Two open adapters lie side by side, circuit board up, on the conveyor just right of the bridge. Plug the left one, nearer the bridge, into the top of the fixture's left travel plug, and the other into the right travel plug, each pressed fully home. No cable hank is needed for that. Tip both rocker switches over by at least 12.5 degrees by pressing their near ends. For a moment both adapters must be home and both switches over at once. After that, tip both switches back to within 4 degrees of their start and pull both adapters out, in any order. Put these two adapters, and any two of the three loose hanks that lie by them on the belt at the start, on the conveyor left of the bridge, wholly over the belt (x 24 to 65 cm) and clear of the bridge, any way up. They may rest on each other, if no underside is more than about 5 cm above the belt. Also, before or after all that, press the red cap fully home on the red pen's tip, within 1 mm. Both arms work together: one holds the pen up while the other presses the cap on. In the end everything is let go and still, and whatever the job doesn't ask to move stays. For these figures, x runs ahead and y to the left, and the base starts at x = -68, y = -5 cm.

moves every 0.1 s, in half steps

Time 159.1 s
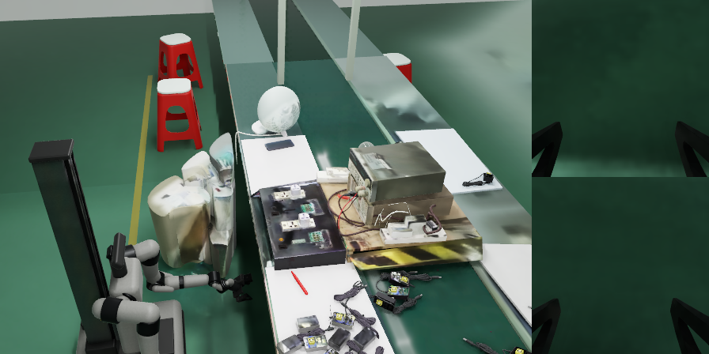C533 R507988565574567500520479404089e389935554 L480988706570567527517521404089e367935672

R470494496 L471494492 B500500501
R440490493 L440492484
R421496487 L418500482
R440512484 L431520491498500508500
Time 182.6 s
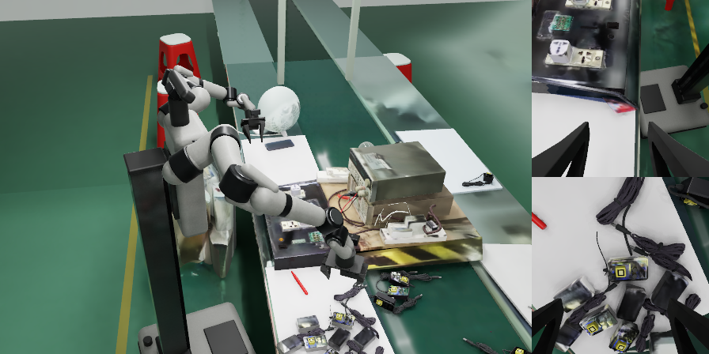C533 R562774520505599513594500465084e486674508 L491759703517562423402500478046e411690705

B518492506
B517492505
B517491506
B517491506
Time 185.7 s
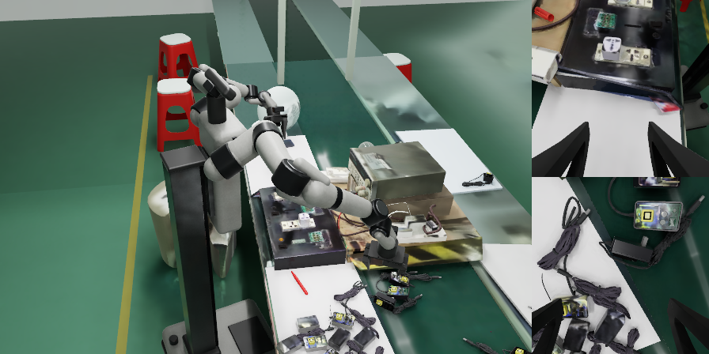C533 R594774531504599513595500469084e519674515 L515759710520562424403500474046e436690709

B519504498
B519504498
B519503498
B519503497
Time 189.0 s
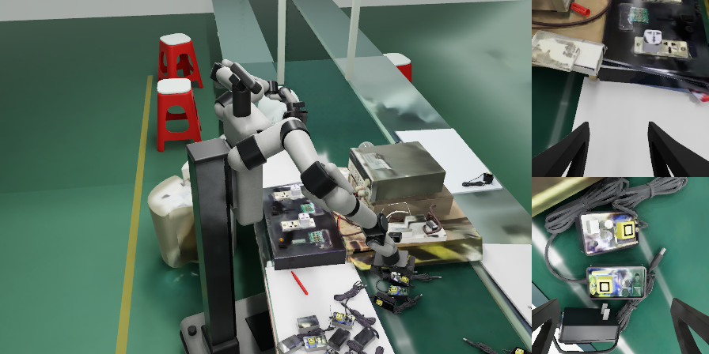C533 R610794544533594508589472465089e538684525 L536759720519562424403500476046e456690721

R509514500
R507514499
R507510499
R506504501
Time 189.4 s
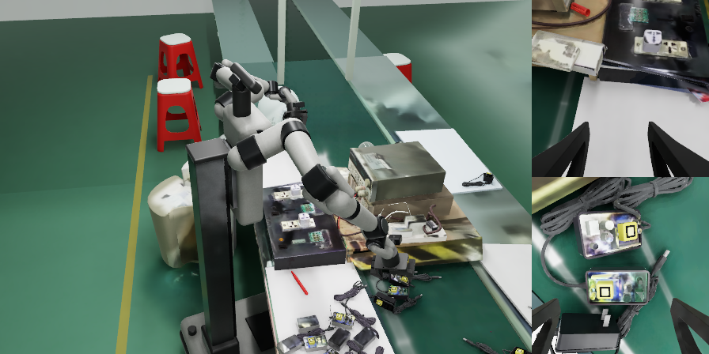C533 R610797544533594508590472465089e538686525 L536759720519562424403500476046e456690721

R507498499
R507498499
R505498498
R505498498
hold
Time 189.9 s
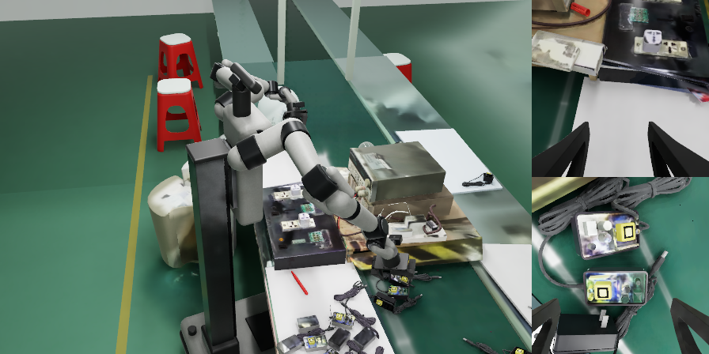C533 R611797544533594508589471466089e539686525 L536759720519562424403500476046e456690721

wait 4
R503510499
R505520498499500502500
R503530497
R501532498498498504500
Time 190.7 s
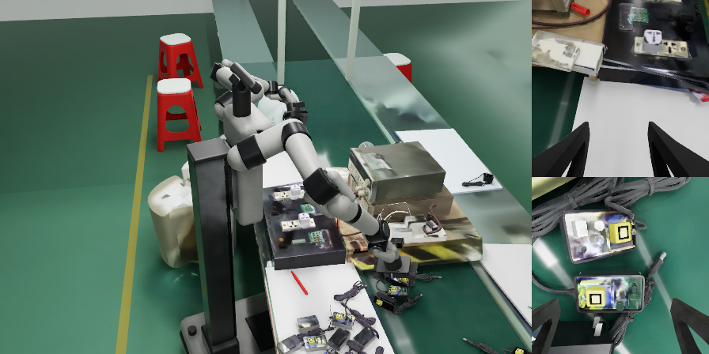C533 R613801543534594507589470466089e540690526 L536759720519562424403500476046e456690721

R501534498
R502534501
R504534502
R502536501
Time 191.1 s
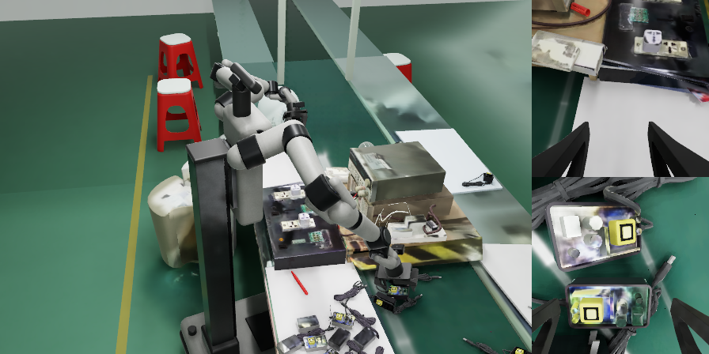C533 R614807542534594507590470467089e541695527 L536759720519562424403500476046e456690721

R499524502
R496510505
R497500503501500503460
R497500503501500503460
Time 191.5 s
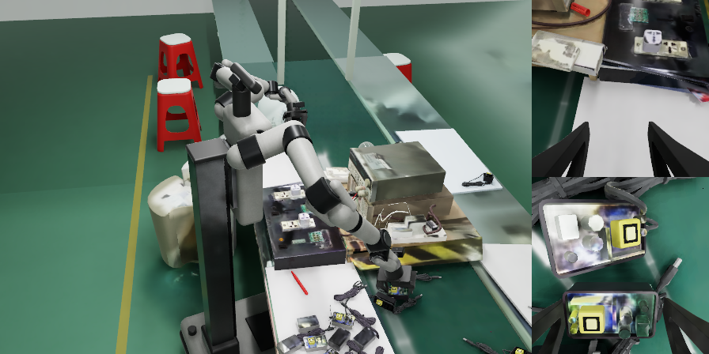C533 R614809542533594507590470467072e542698527 L536759720519562424403500476046e456690721

R497500503501500503460
R497502503499500502460
R497500501499500502460
R498500504500500500460
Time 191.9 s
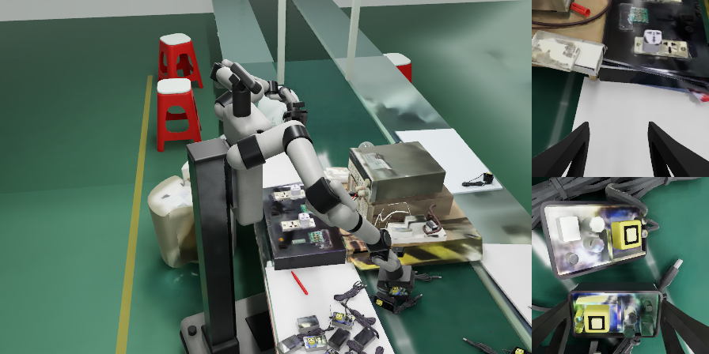C533 R614809542533594507590471467068e542697527 L536759720519562424403500476046e456690721

R497490503
R497480501
R499444502
R504410491
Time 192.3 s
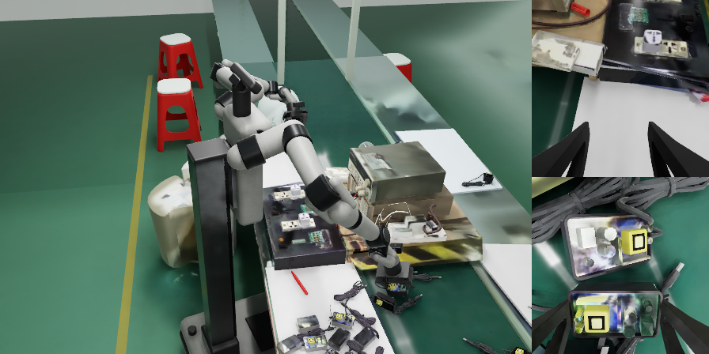C533 R613804545532594508591472468068e541694527 L536759720519562424403500476046e456690721

R510428487
R508466486
R497496492
R493502497
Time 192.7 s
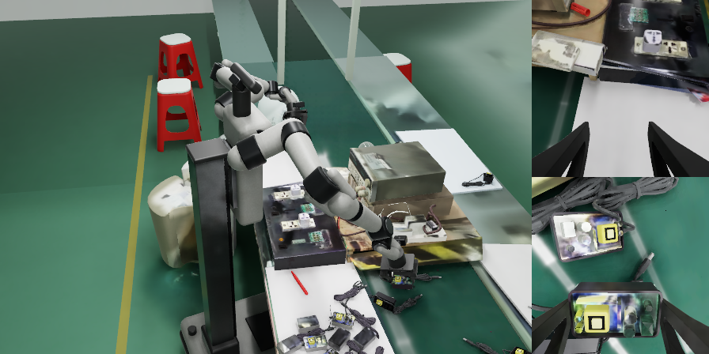C533 R615797543534594507590470468068e540688526 L536759720519562424403500476046e456690721

R495500496
R495500496
hold
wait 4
R496462505499496502490
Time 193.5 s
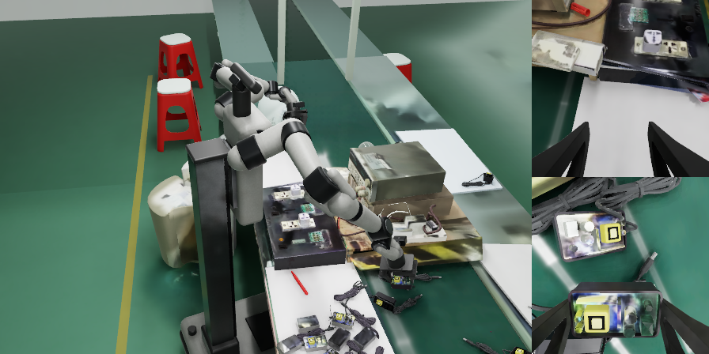C533 R614797543533594507590471468068e539687526 L536759720519562424403500476046e456690721

R490424509499492502490
R479424517498478504490
R471444522495468502490
R450470535495460507490
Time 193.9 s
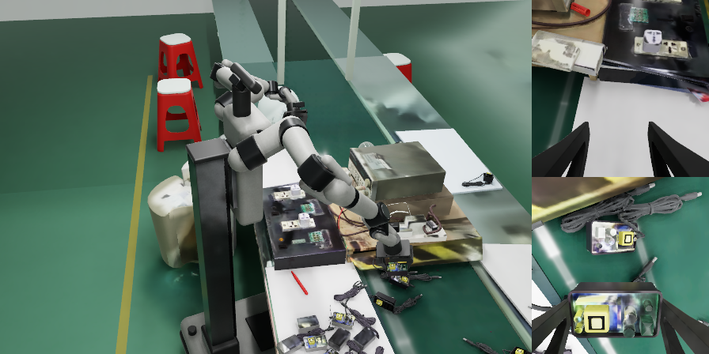C533 R607786548528596511595474483068e535677525 L536759720519562424403500476046e456690721

R439480539496460509490
R450472535495460507490
R454468534494460504490
R451470537495460507490
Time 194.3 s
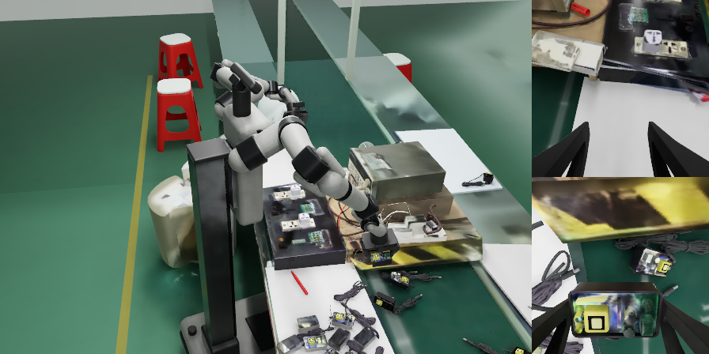C533 R595783557518597514598481510068e531670525 L536759720519562424403500476046e456690721

R447474536495460507490
R450472535495460507490
R448472534495460507490
R449472536495460507490
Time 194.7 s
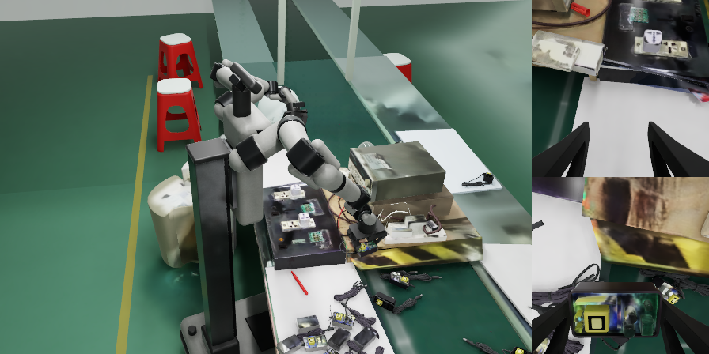C533 R584778565508598515592487537069e528665525 L536759720519562424403500476046e456690721

R447474536495460507490
R447474536495460507490
R447476536494460508490
R449476536494460508490
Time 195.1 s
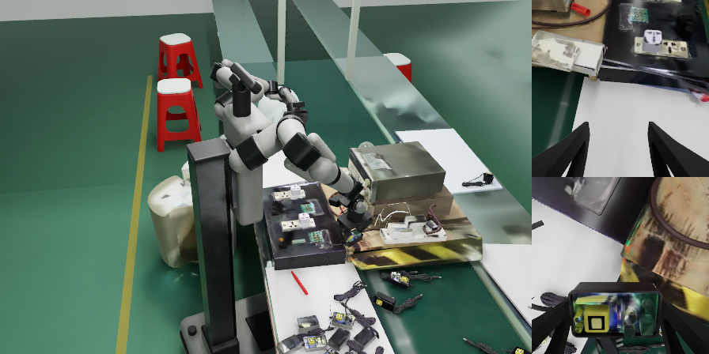C533 R572774573497599513579494561068e525661526 L536759720519562424403500476046e456690721

R450478539495460507490
R455478542496460505490
R457480542496460505490e492512492
R459484543497458503490e492516492
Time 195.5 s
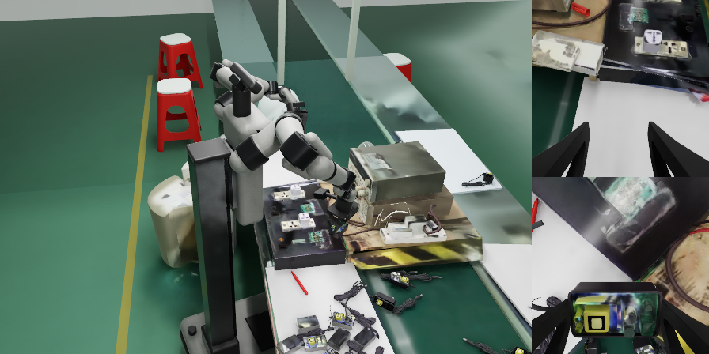C533 R561771580489599508561501579068e524661526 L536759720519562424403500476046e456690721

R462484551500456500490
R468484554502456496490
R457488553502458501490
R457494553502458501490
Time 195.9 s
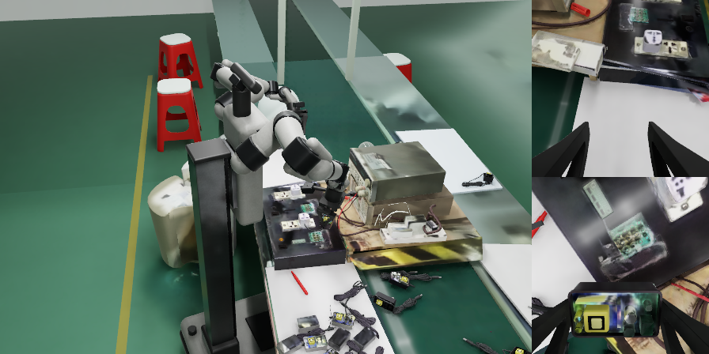C533 R554769589487599506540500592068e525664525 L536759720519562424403500476046e457690721

R459494554503456499490
R462492557503456499490
R463492558501456498490
R462494557501456498490
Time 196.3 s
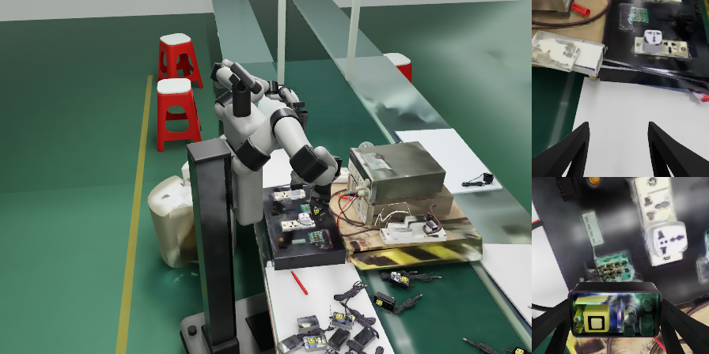C533 R544769600484599501509500600068e531672526 L536759720519562424403500476046e457690721

R463496554503458499490
R479496537503472499490
R483506528501480498490
R486516522501480498490e529512524
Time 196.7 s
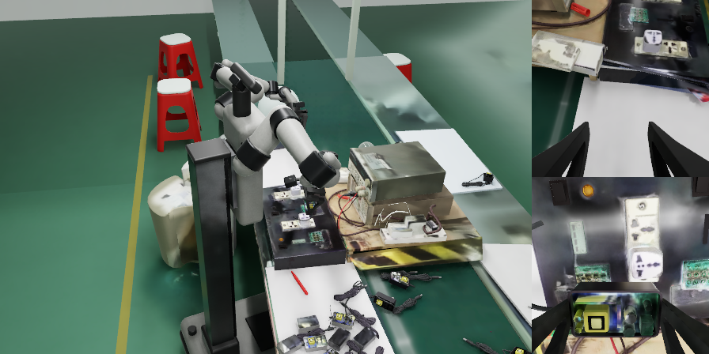C533 R538770607483599499491499600068e537677528 L536759720519562424403500476046e457690721

R485516520500482500490e526506525
R507512514502490496490
R517512512503496493490
R508518501
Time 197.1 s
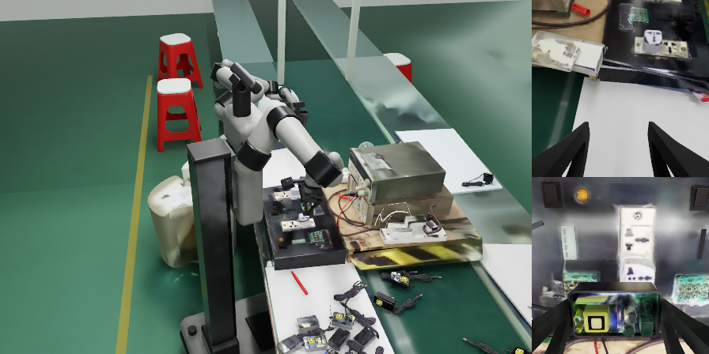C533 R537773609484599499485499599068e540679531 L536759720519562424403500476046e457690721

R504518500e511494516
R504518502e512492518
R514512504
R514508508
